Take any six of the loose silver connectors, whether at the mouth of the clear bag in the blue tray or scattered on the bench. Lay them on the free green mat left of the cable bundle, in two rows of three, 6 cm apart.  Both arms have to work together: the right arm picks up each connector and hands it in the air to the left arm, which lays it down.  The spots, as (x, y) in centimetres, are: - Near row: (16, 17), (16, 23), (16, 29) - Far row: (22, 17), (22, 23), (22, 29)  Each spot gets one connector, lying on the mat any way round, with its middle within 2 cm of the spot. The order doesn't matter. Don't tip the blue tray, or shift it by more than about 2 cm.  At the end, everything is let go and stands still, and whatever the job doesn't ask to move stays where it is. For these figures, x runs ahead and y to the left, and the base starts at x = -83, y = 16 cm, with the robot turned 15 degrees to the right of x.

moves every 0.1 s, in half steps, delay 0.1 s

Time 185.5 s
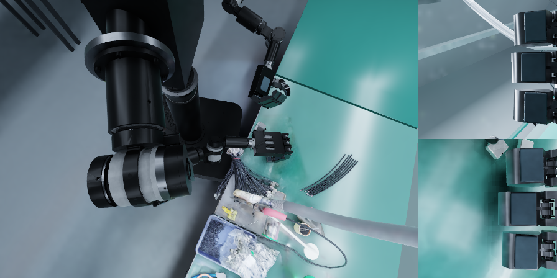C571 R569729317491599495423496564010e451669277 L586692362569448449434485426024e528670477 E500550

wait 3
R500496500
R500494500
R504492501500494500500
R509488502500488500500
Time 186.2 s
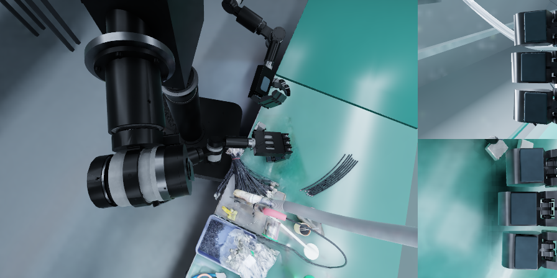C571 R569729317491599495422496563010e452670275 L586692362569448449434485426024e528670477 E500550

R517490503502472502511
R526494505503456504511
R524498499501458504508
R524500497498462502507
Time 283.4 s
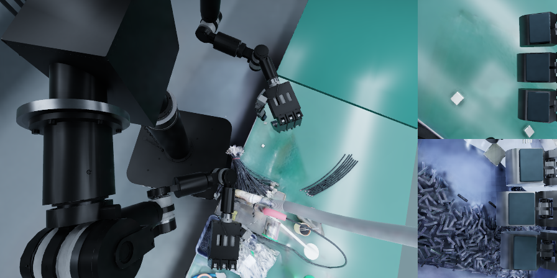C571 R518729212496600508570497571016e458667257 L569705339502599512583505444031e497671434 E500550

R498498500
R496500501
R496502499500500500494
R498502498500500500493
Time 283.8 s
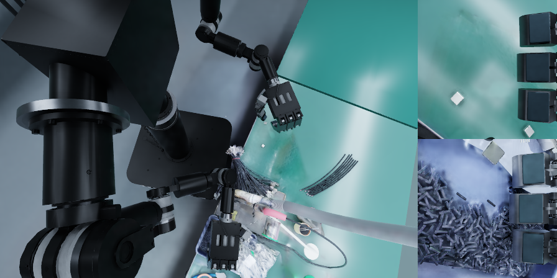C571 R517729211496600508570497571018e457667257 L569705339502599512583505444031e497671434 E500550

hold
R500502500
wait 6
R501500504
R501500506
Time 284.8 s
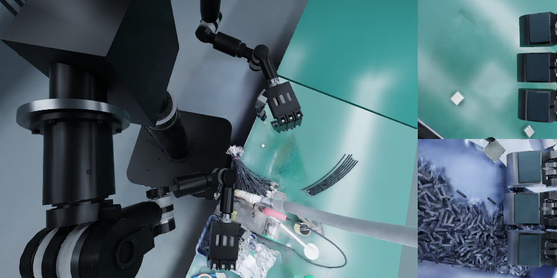C571 R517729211496600508570497571018e457667257 L569705339502599512583505444031e497671434 E500550

R501502504
hold
R500502500
R500504500
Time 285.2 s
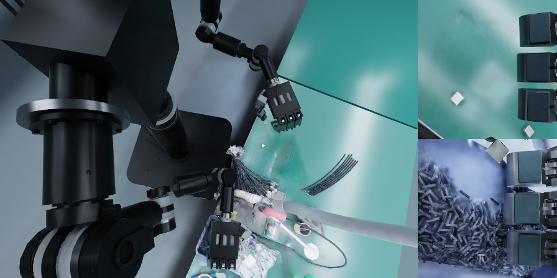C571 R517729212496600508570497571018e458667257 L569705339502599512583505444031e497671434 E500550

hold
hold
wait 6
R500502500503502497500
R502504500509502494500
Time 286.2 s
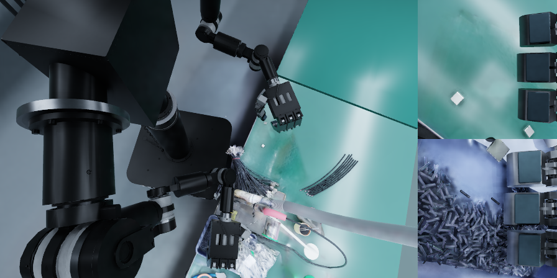C571 R517730212496600508571497571018e457667257 L569705339502599512583505444031e497671434 E500550

R502506500513500493500
R500506500515498493500
R500508500515498493500
R500508500513500493500
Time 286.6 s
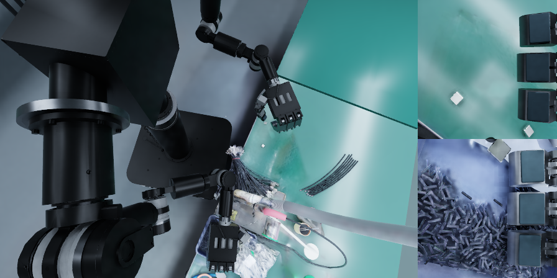C571 R517730212501598518570487570018e454668256 L569705338502599512582505444031e497671434 E500550

R500504500507500496500
hold
hold
hold
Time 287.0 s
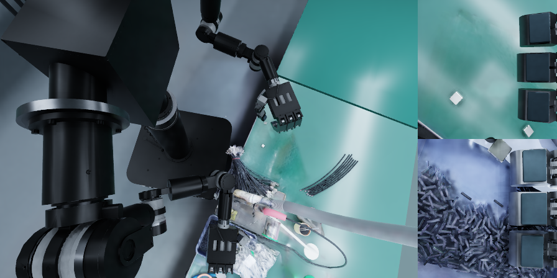C571 R517731212504597522570482569018e451668255 L569705338502599512582505444031e497671434 E500550

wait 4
R500504502500500500493
R500504502500500500493
hold
hold
hold
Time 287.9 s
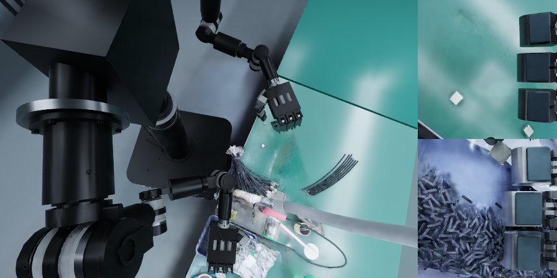C571 R518731212505597522570481569010e451668255 L569705338502599512582505444031e497671434 E500550

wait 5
R498498500
R498494500502498500500
R498494500
R498494498
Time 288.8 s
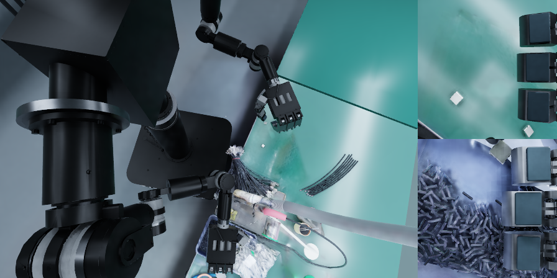C571 R517731212504597523569481569010e450668255 L569705338502599512582505444031e497671434 E500550

R500492498
R500494500
R500492500
R500500500
